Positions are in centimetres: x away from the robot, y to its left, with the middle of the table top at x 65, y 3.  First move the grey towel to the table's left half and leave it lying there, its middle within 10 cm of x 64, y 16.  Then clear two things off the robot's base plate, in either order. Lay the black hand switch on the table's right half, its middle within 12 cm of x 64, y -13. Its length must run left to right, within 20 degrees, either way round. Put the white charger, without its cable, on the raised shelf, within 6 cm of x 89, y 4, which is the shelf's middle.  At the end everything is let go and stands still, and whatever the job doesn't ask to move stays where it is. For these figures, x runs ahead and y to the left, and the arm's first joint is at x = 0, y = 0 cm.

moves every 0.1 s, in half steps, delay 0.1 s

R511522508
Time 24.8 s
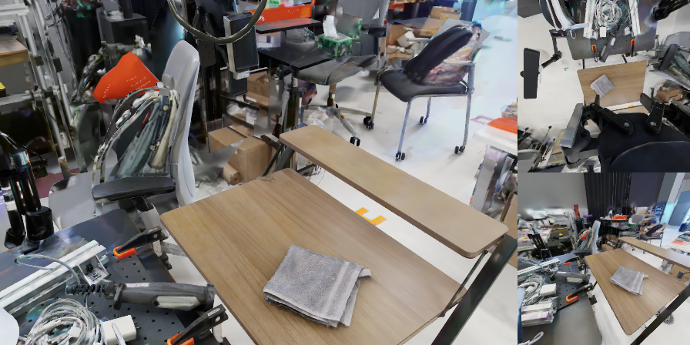C532 R493550383503599515450488586090e378477331

R524546517
R537568525498500500500
R544582532
R547588537496498501500
R549588539
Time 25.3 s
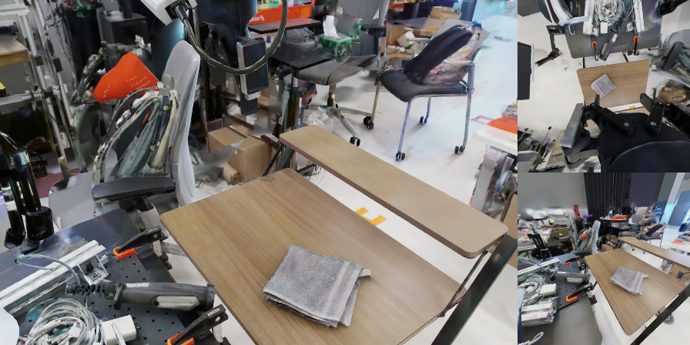C532 R496559385503599514450489586090e383476334

R551586539
R551584539498498500500
R538558530
R538558532
R542558534500498500500
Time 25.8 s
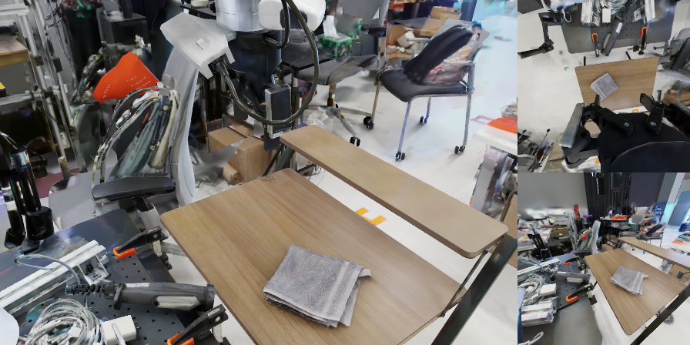C532 R504575390502599511449492586090e396474340

R549566537
R542550532
R546556535498498500500
R550560535
R555570540498496500500
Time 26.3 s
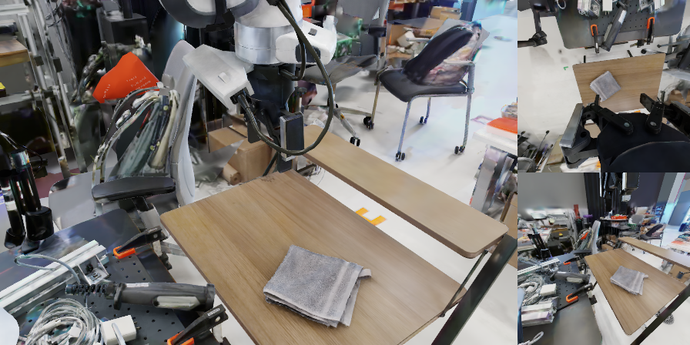C532 R509586394502600509449493586090e405474346

R544554534
R548558535
R549562537498498500500
R555570540
R546556533
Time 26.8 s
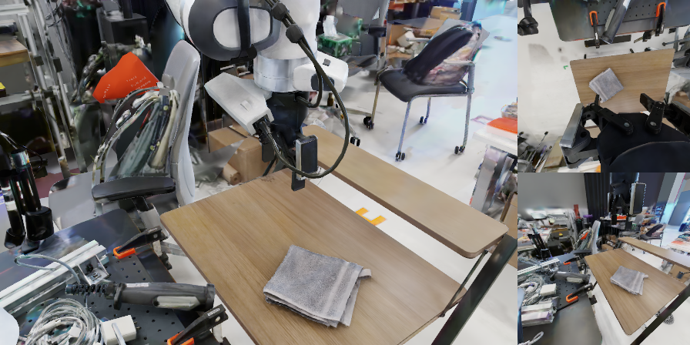C532 R515598399501600507449495586090e416477354

R546562535500498500500
R548566535500498500500
R551574537498496500500
R544558532
R544564532
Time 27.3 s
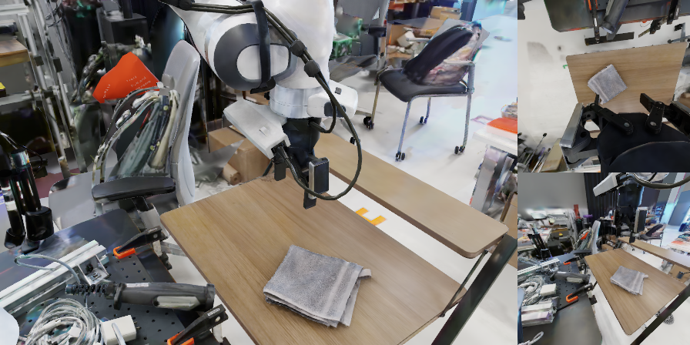C532 R521611403501600504448497586090e427481361

R546570533500498500500
R548580535
R540562530
R540568530500496500500
R541572528
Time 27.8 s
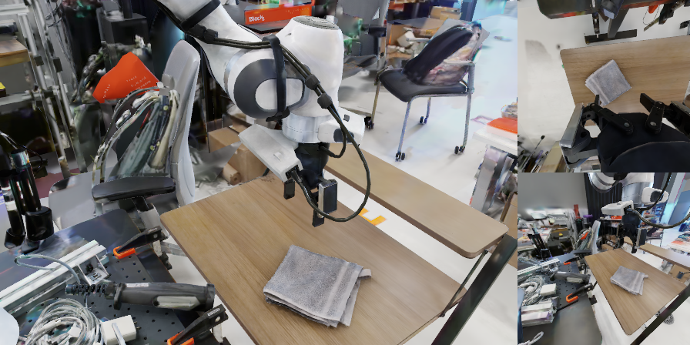C532 R525624407500600503448498586090e437488368

R544582530498496500500
R537564525
R535570525
R533568523
R531566522
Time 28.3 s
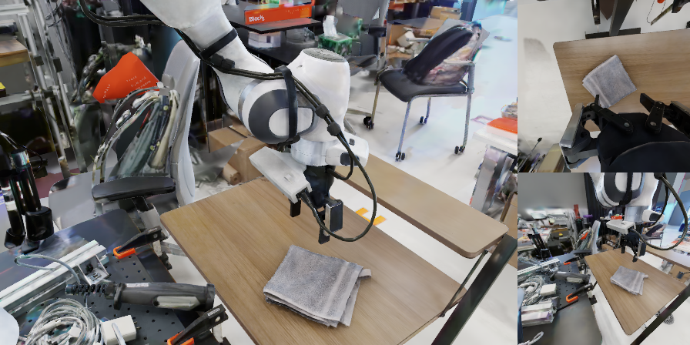C532 R529636409499600500447499585090e445496374

R529562522500498498500
R528546520
R526538518
R524530515
R520526515
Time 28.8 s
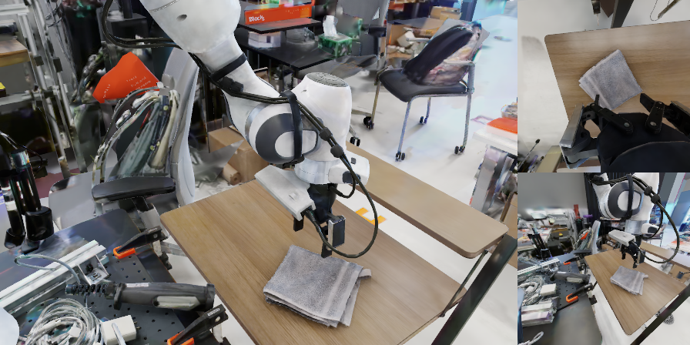C532 R531646411499600499447500585090e450503377

R518524515
R516522514
R516522512
R516520512
R516518512
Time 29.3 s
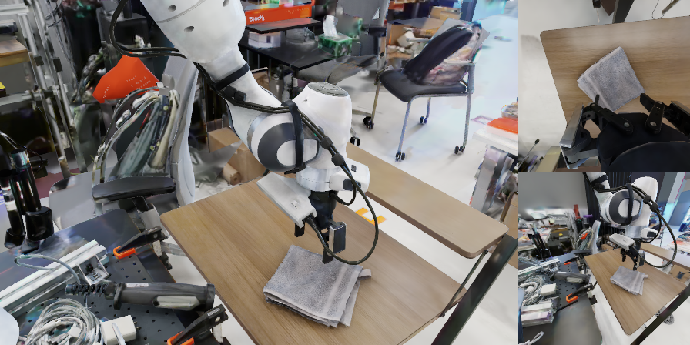C532 R532651411499600498446501584090e452506379

R514512512
R514508512
R514504512
R513502510
R513500510
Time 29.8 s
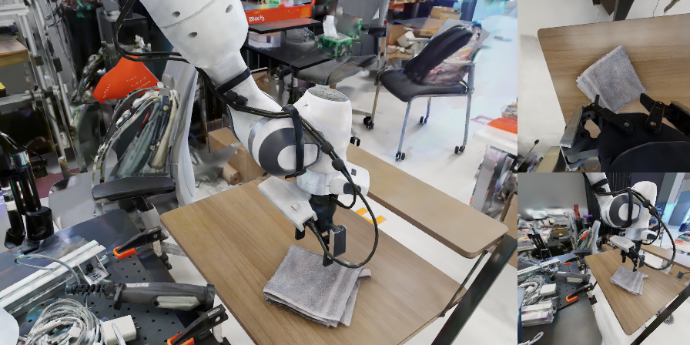C532 R532652411499600498446501584090e453507379

R513500510
R511502508
R507502505
R504502503
hold
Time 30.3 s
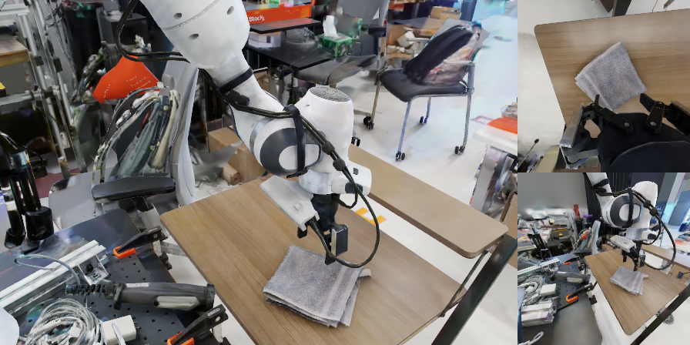C532 R534652413500600500447500585090e454508379

hold
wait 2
R496518499
R492536499
R490564497
R488586496
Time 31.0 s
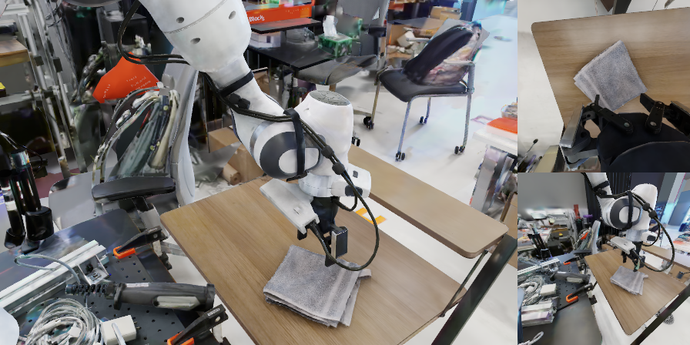C532 R534655413500600500446500584090e455510380

R492592497
R498588500
R504568501
R506550503
R505528509
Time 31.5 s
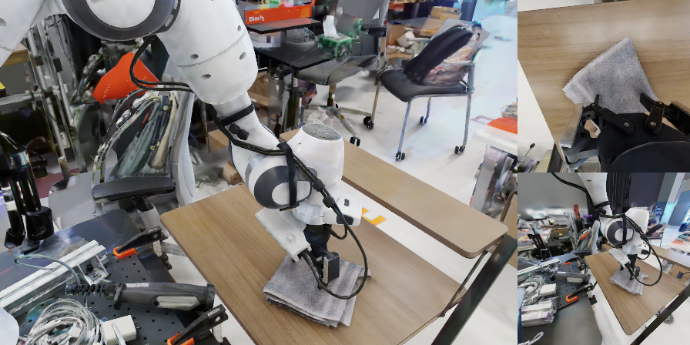C532 R531670412500600500446500584090e459518382

R500512514
R490508531
R479508548
R466508568
R456510585
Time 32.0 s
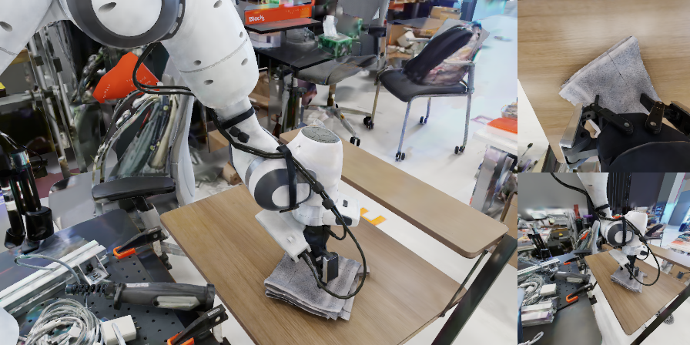C532 R531671416500600501445499584090e460520383

R460510571
R460510573496504499500
R460508573496506501500
R462508569496506501500
R457508575496506501500
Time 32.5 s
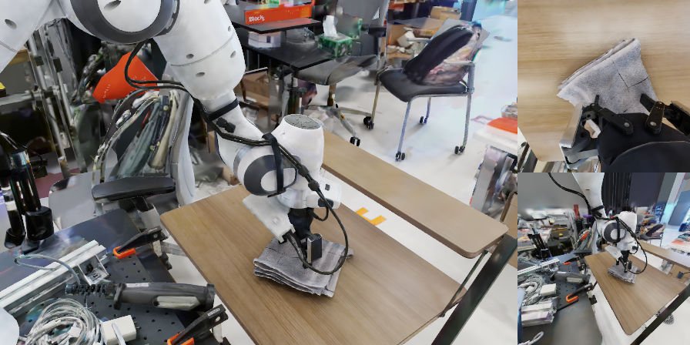C532 R524671430500600502444498583090e456521390

R453508578494506501500
R455508575494506501500
R453508576494506503500
R453510574494506503500
R458508567494506503500
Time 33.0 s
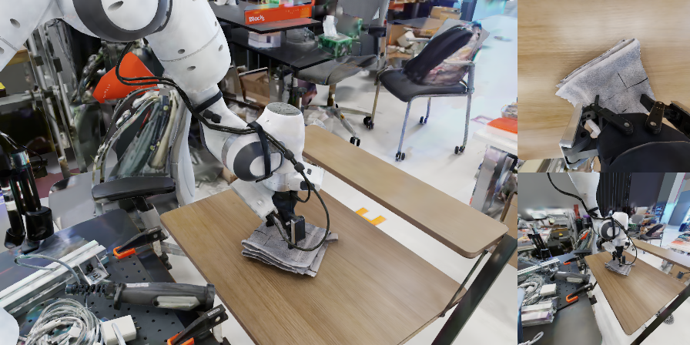C532 R517671446501600503444498583090e451522396

R456510571494506503500
R455510575492506503500
R456510571492506503500
R461510565492506501500
R467510552492506501500
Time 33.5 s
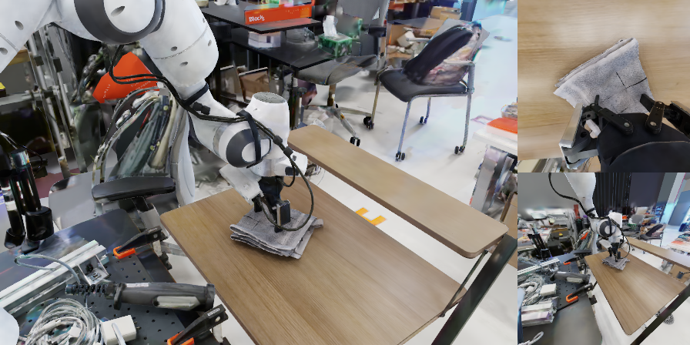C532 R510671461500600503444497583090e447525402

R474510539492506501500
R480508530492506501500
R485508520492506501500
R486508516492506501500
R486508512492504501500
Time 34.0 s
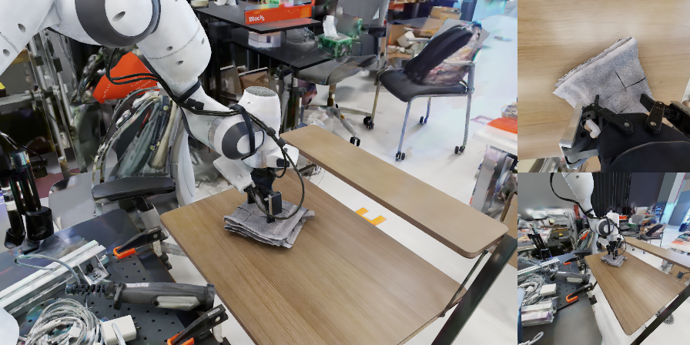C532 R506671469500600504445497583090e445527405

R486508512492504501500
R484510512492504501500
R484508514492506501500
R484508512492506499500
R485508506492506499500
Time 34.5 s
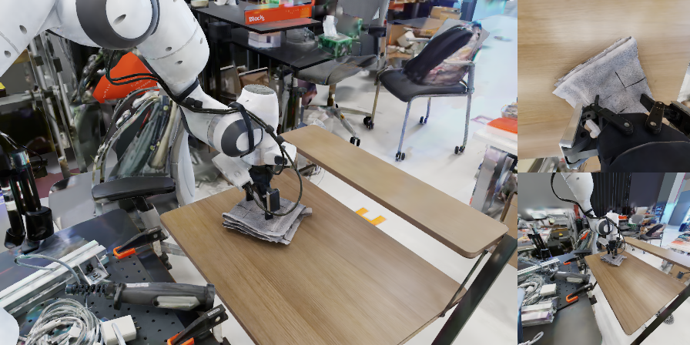C532 R504671472500600504445497583090e444528406

R488510500492504501500
R492510497492504501500
R493508495490504501500
R493508495492504501500
R493508493492504499500
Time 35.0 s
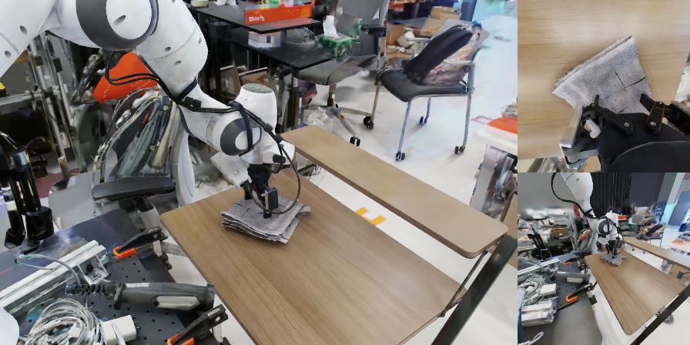C532 R504672473500600503445497583090e443529407

R493508493492504499500
R495508495494504499500
R495506495
R497506495
R497506494
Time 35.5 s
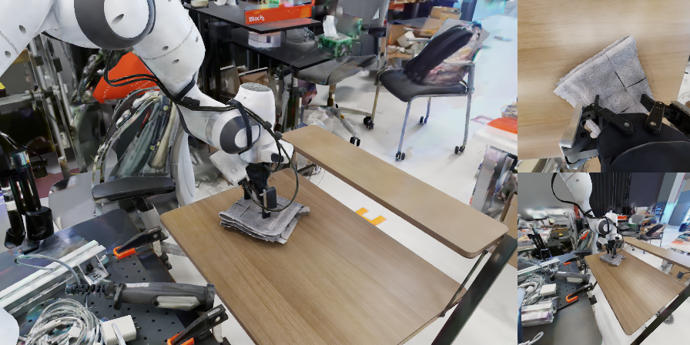C532 R503672473500600501447500585090e442529408

R499506494
R499506494
R499476494
R499448494
R496402487
R493358481498504502500
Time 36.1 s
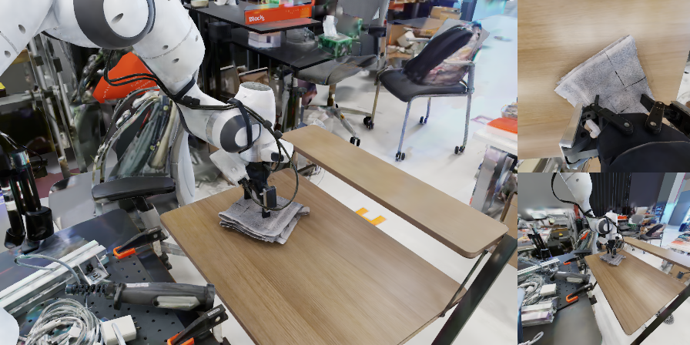C532 R503671474500600500447500585090e441528408

R484330455498510502500
R481360451498508502500
R469364429498510502500
R455380401496514501500
R446382377495516503500
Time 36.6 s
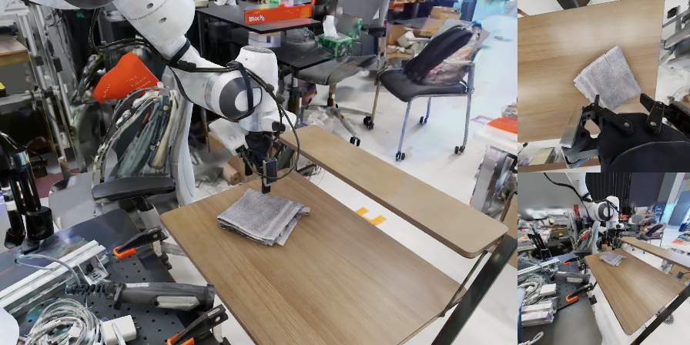C532 R503649471499600500452500588090e437513403

R450408396496512501488
R448422396498510502488
R448438398498510502490
R447446390498510502500
R456454409498508500500
